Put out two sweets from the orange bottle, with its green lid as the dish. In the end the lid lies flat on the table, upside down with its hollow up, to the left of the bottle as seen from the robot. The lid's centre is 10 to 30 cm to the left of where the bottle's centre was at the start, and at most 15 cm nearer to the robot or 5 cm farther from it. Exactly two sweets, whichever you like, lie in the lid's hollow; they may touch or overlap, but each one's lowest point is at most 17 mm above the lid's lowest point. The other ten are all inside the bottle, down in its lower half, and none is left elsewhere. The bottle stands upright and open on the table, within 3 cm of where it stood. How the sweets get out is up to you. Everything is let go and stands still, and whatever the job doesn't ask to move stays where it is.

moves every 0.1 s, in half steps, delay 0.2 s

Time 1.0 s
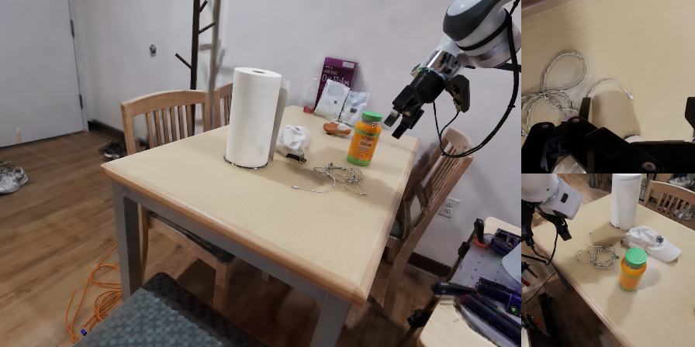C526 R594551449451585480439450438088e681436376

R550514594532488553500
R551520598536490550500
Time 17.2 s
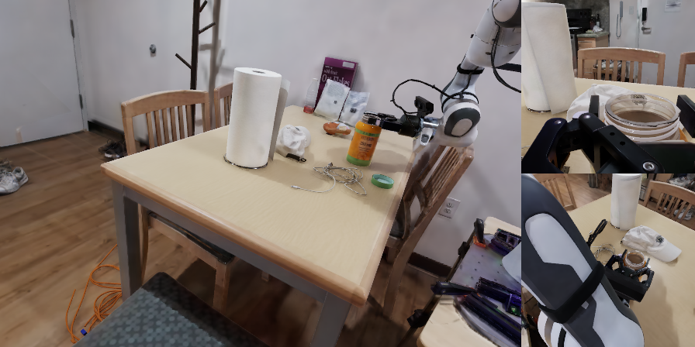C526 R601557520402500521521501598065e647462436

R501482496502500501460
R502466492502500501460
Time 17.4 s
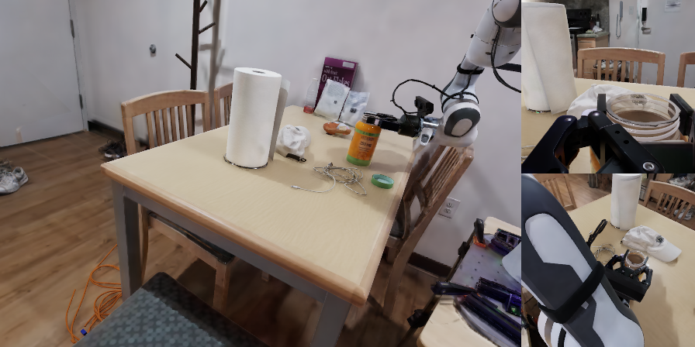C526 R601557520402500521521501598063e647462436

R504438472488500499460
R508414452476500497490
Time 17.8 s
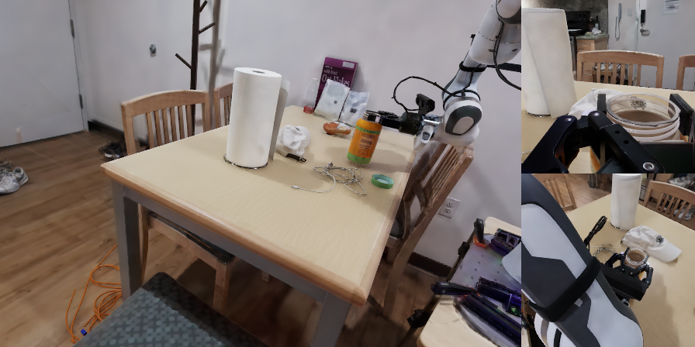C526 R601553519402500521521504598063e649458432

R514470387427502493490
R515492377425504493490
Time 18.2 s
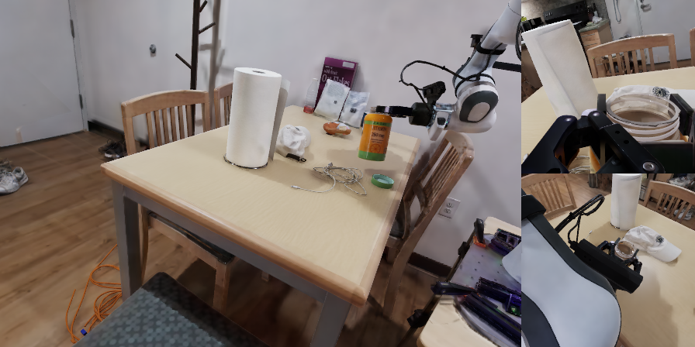C526 R602547509403510521523529593063e654448420

R517526378426512495490
R516532382428512496490
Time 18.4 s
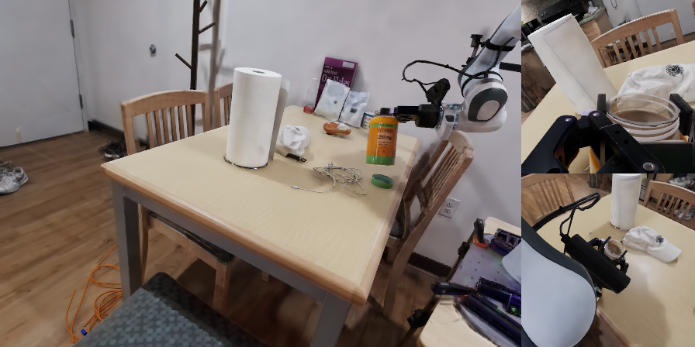C526 R604550498404517521527549583063e658443413

R515538392428514496490
R514544400428516496490
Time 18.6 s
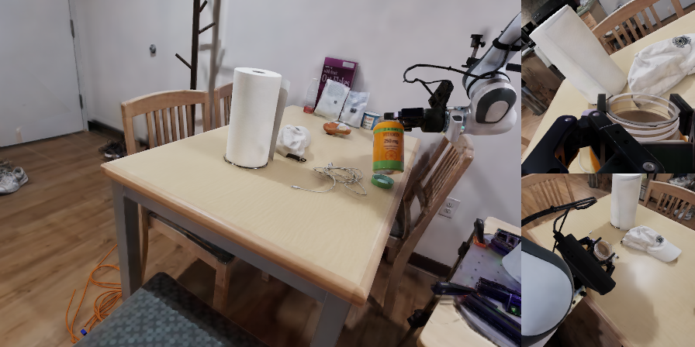C526 R605553491405521521530559575063e660441409

R512552414428518496490
R509558426426520495490
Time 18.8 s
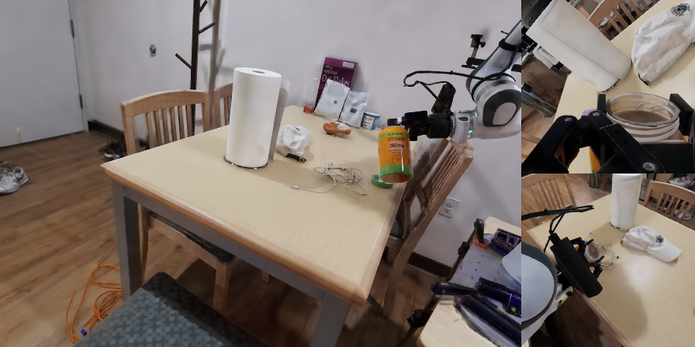C526 R606557484406526521534571562063e663439405

R505566447426522495490
R501572469425524493490
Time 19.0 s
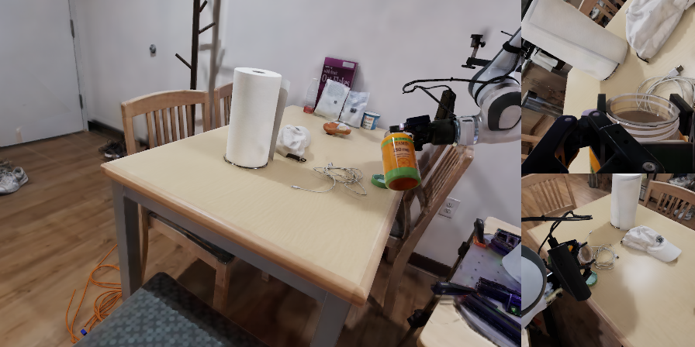C526 R607563475408532521538582542063e665438402

R497576489427528493490
R495582503428530491490
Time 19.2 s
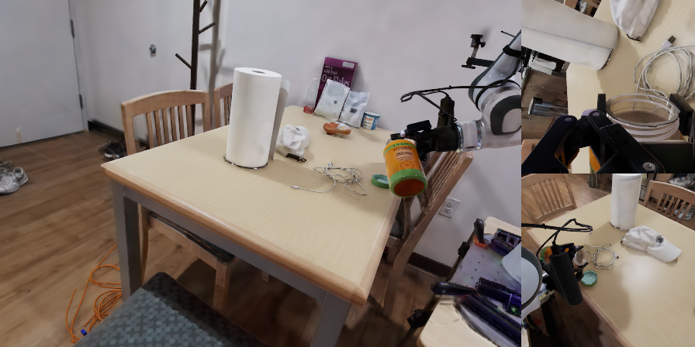C526 R608568471409537520541588523063e664438402

R496578507438528492490
R496572513446524493490
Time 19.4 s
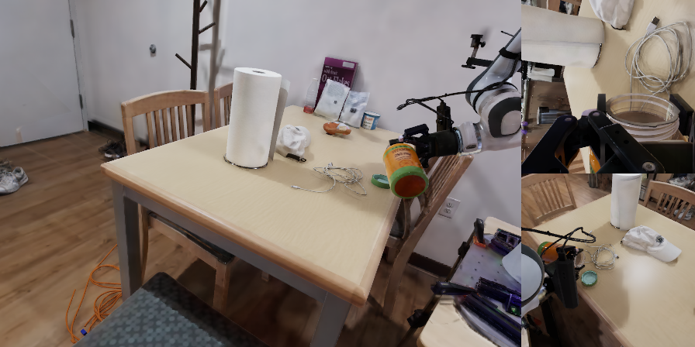C526 R608573470411542520544590504063e662439403

R495554517462516495490
R496538522474510495490
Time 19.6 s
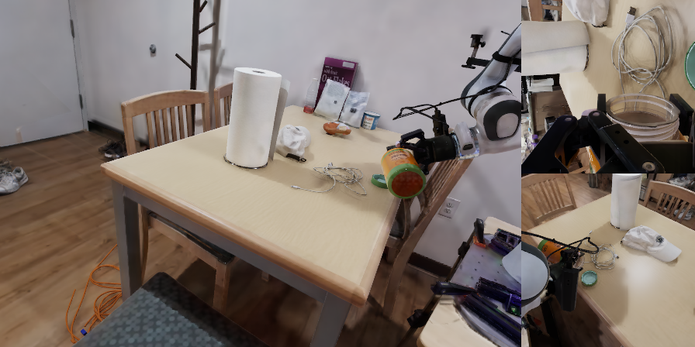C526 R608577469413545519545589491063e660439405

R496524522487506496490
R494514521492504498490
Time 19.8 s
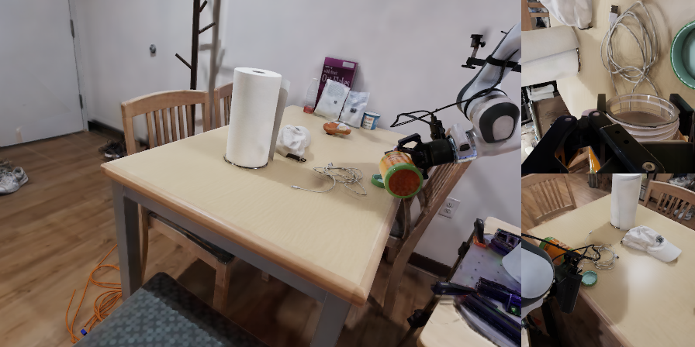C526 R608581469414548518545587480063e657441407

R494508519
R495506517
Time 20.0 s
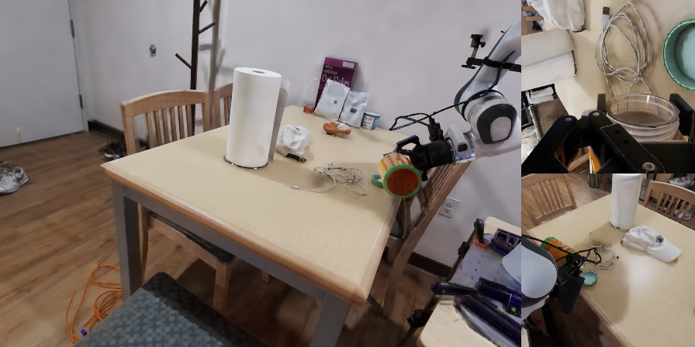C526 R608582469415549518545586478063e656441408

R495506517
R494506515
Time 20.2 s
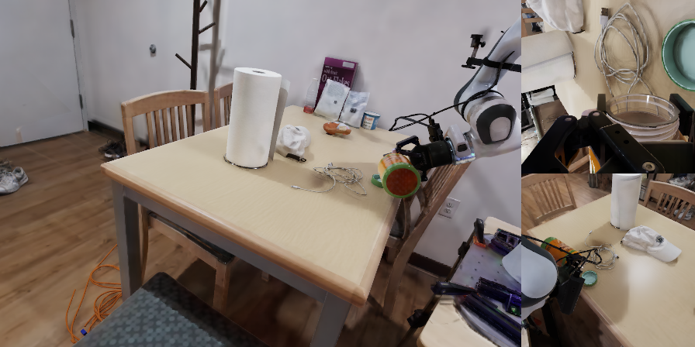C526 R608582469415549518545586477063e656441409

R495506511
R498504506
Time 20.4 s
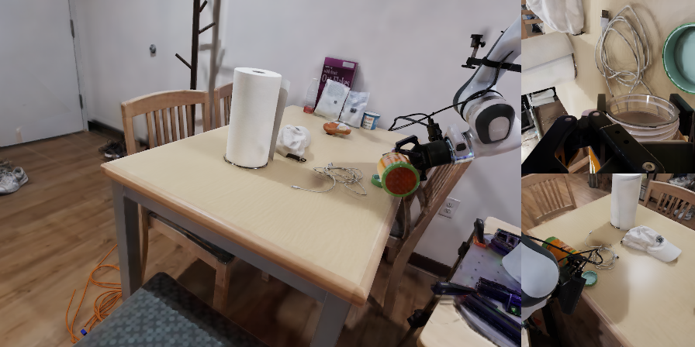C526 R608583471415550518545586476063e655442409

hold
hold
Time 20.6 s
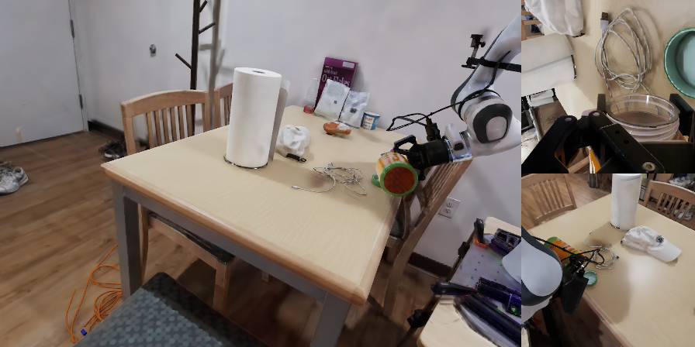C526 R607583471415550518546586476063e654442410

hold
R501496498
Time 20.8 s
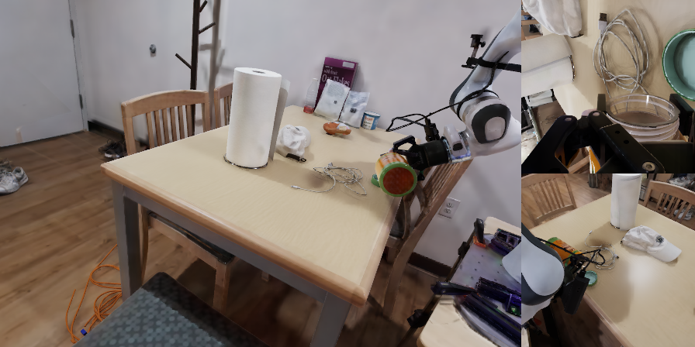C526 R607584471415550518546586476063e654442410

R501496498
R501496498
R501496498
R501496498
R501496498
R501496498
R501496498
R501496498
R501496498
R501496498
R501496498
R501496498
R498496499
R498496499
hold
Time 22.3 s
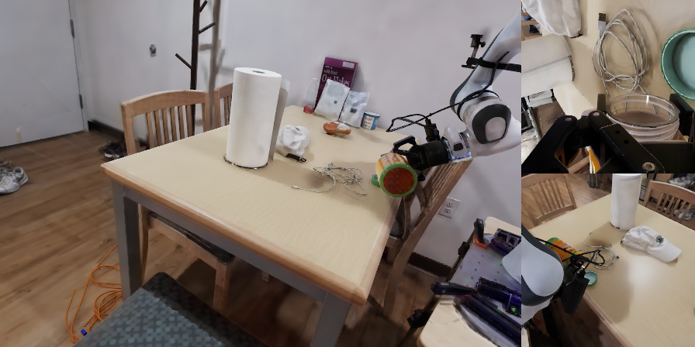C526 R608584471415550518546586476063e654442410

hold
hold
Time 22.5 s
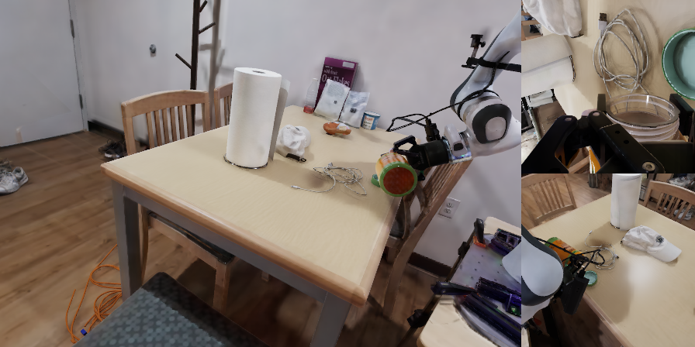C526 R608583471415550518546586476063e654442410

hold
hold
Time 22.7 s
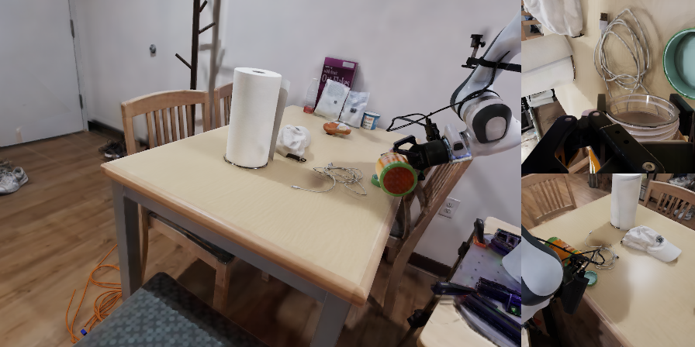C526 R608583471415550518545586476063e655442410

R502510509476514505490
R501518517451528511490
R502524523430540513490
R502528528421544515490
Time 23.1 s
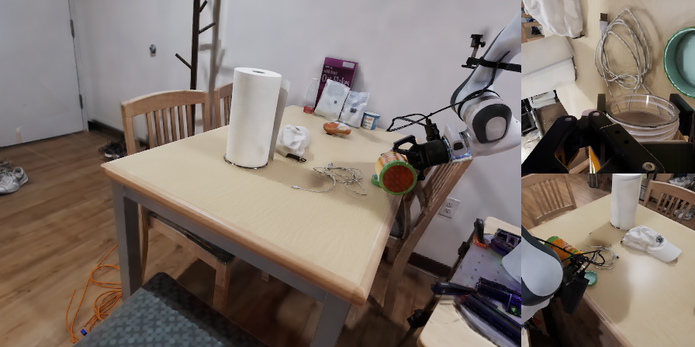C526 R607583471415549518542585467063e654442410

R502528523441532510490
R499524518463518506490
